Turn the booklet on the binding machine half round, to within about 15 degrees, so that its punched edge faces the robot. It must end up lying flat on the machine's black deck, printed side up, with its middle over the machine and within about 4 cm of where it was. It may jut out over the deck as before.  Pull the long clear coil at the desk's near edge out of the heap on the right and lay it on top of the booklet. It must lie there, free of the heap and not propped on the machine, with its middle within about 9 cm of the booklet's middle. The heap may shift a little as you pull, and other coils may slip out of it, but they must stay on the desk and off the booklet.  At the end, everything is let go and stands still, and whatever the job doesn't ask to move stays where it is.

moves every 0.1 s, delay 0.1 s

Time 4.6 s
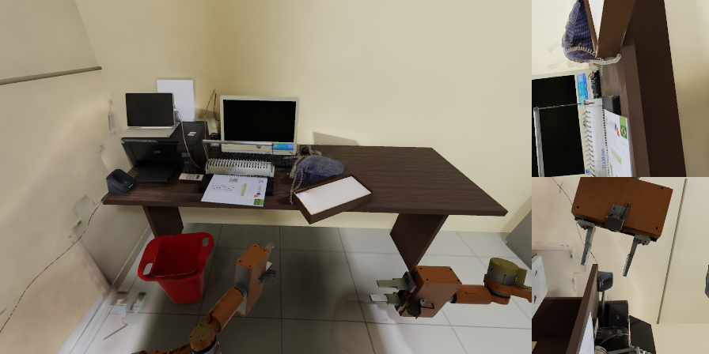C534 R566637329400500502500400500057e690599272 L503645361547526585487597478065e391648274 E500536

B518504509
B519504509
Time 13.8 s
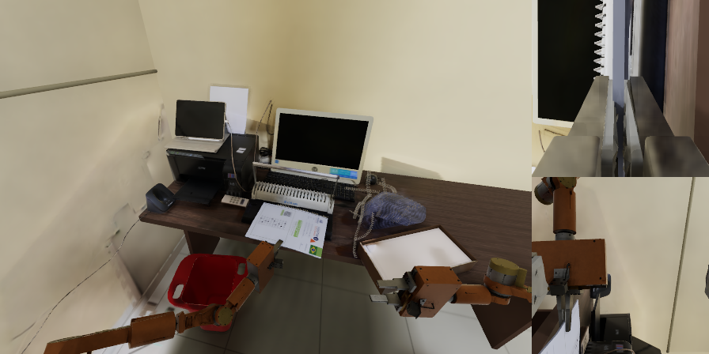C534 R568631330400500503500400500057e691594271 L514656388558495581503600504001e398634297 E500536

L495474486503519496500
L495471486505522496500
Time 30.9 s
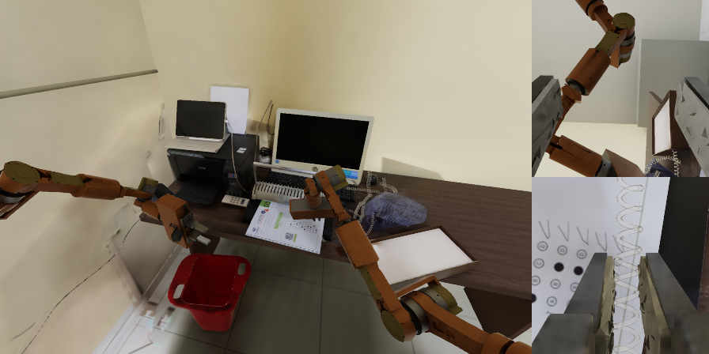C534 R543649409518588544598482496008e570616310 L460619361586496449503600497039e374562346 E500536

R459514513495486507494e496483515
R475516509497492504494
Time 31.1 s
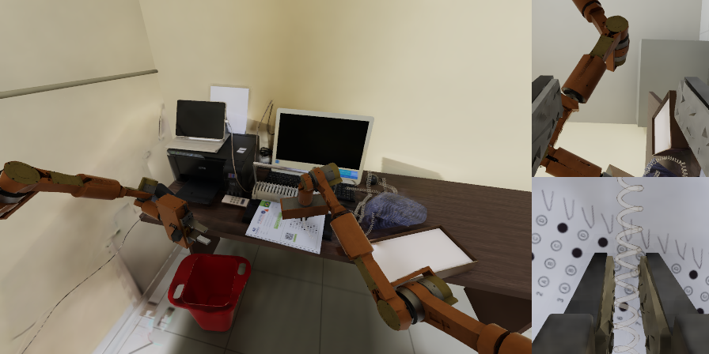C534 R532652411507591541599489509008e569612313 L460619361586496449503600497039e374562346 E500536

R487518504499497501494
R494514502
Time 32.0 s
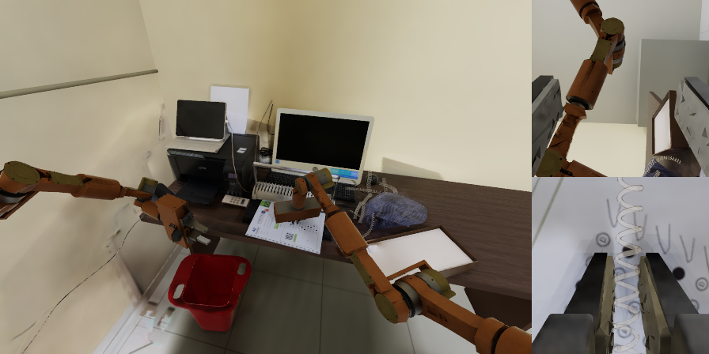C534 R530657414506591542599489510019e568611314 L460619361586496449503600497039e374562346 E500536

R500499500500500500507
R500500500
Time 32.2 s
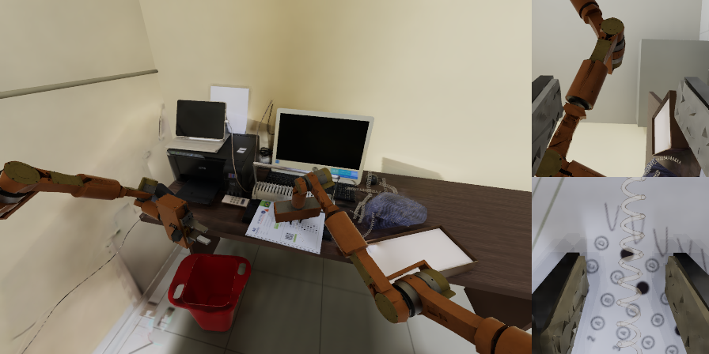C534 R530657414506591541599489510027e568611314 L460619361586496449503600497039e374562346 E500536

hold
hold
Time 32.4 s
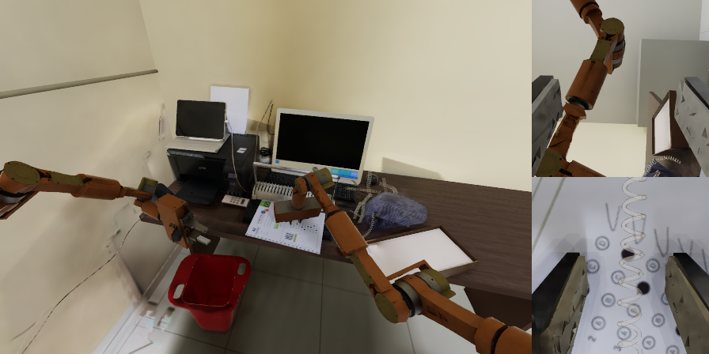C534 R530657414506591541599489510027e568611314 L460619361586496449503600497039e374562346 E500536

R500496498
R500492497
R500484493
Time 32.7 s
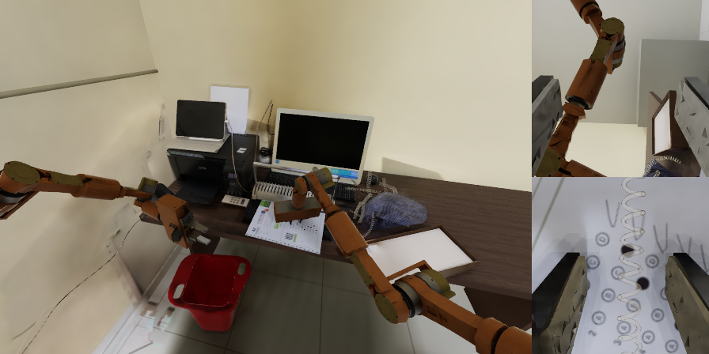C534 R530656413506591541599489510027e568611313 L460619361586496449503600497039e374562346 E500536

R500475490501500500500
R502466487504500501507
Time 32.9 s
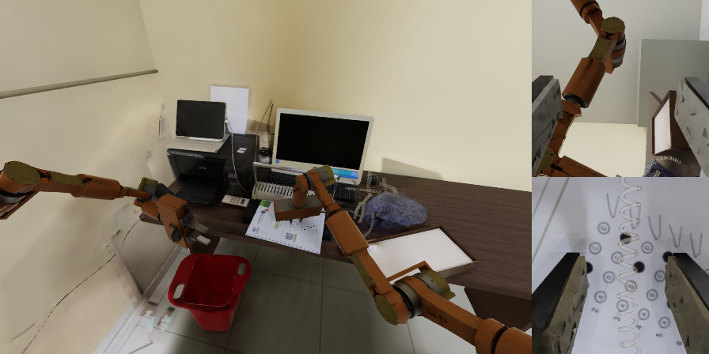C534 R530651411505591542599490510027e568612312 L460619361586496449503600497039e374562346 E500536

R503461485506500501507
R505462485507500501510
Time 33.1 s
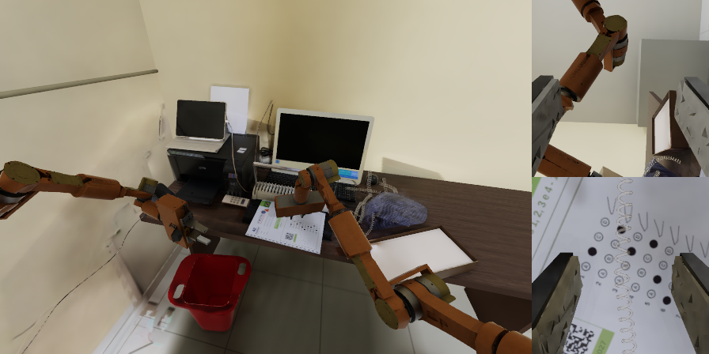C534 R530644408505589545599490510032e568613311 L460619361586496449503600497039e374562346 E500536

R505462486508500502508
R504473491505500501505e508505500
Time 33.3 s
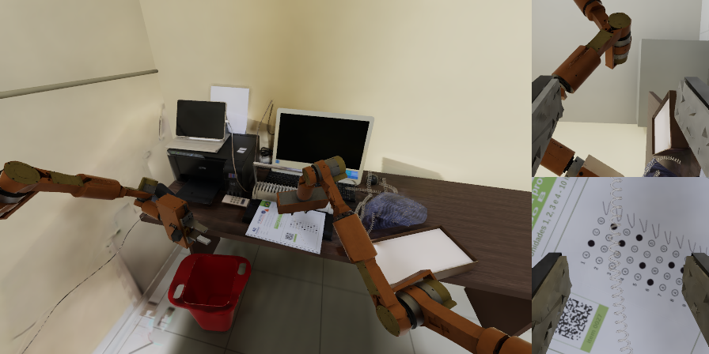C534 R531633404504586551599491509041e569616309 L460619361586496449503600497039e374562346 E500536

R502485495503500500500e508501503
R501493498
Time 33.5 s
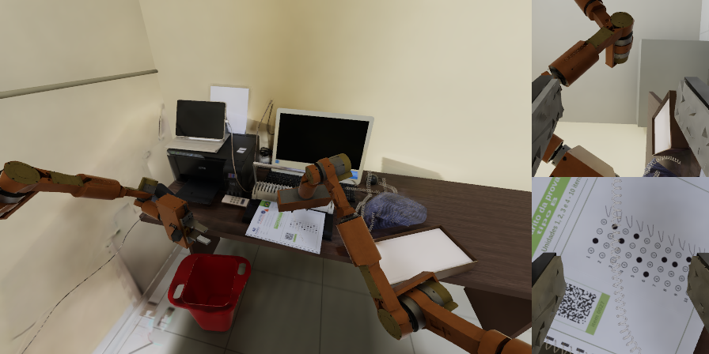C534 R530630402503585553599490510044e570616309 L460619361586496449503600497039e374562346 E500536

R501498499
hold
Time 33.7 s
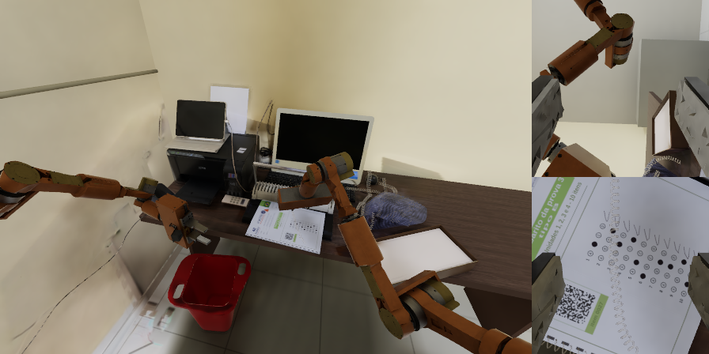C534 R531629402503584553599491509044e570616309 L460619361586496449503600497039e374562346 E500536

hold
hold
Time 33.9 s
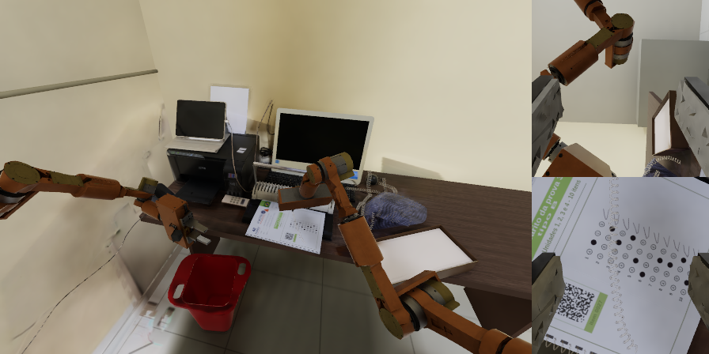C534 R531629402503585553599490509044e570616309 L460619361586496449503600497039e374562346 E500536

hold
hold
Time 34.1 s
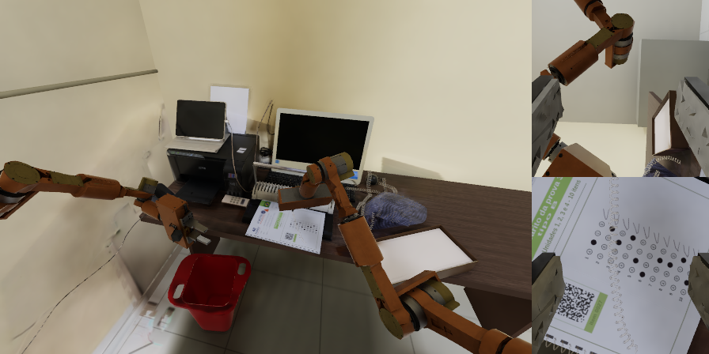C534 R531629402503585553599490509044e570616309 L460619361586496449503600497039e374562346 E500536

hold
hold
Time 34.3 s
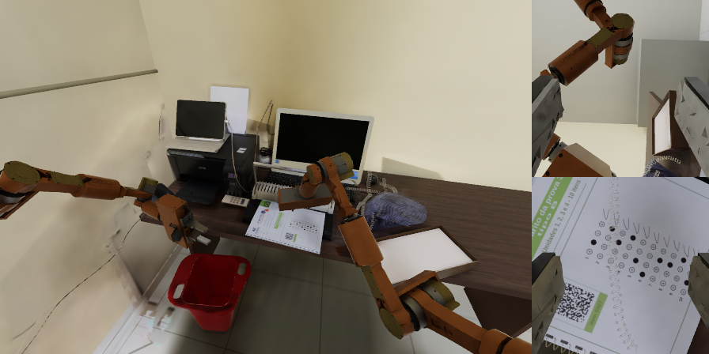C534 R531629402503585553599490509044e570616309 L460619361586496449503600497039e374562346 E500536

hold
hold
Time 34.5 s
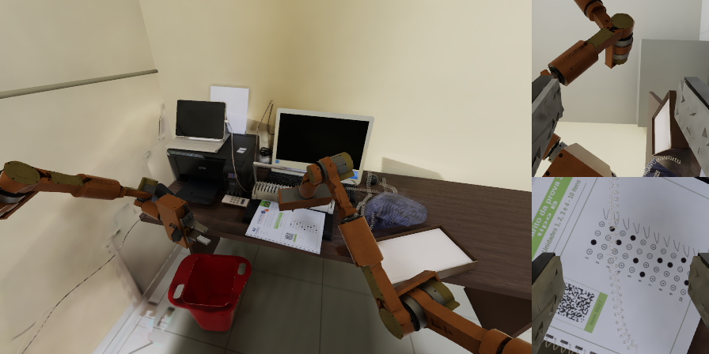C534 R531629402503585553599490509044e570616309 L460619361586496449503600497039e374562346 E500536

hold
hold
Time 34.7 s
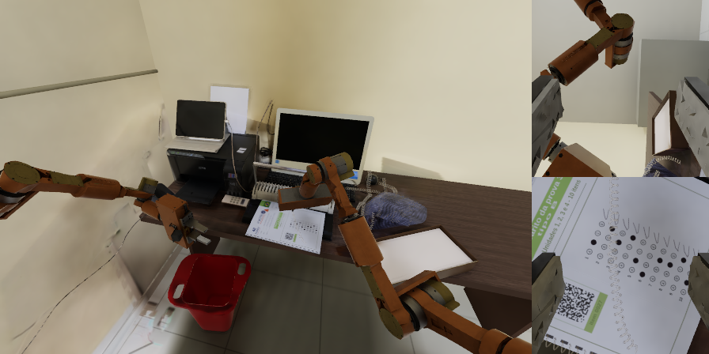C534 R531629402503585553599490509044e570616309 L460619361586496449503600497039e374562346 E500536

hold
hold
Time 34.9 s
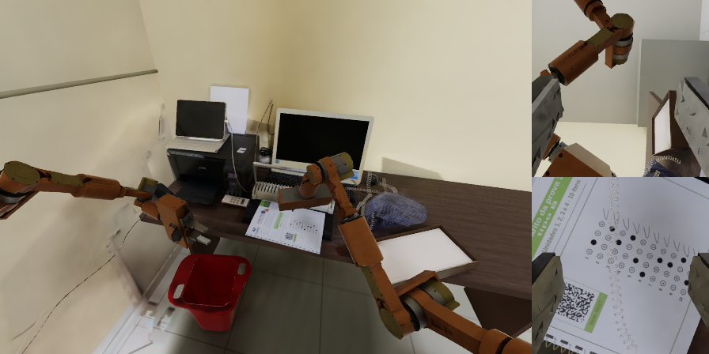C534 R531629402503585553599490509044e570616309 L460619361586496449503600497039e374562346 E500536

done
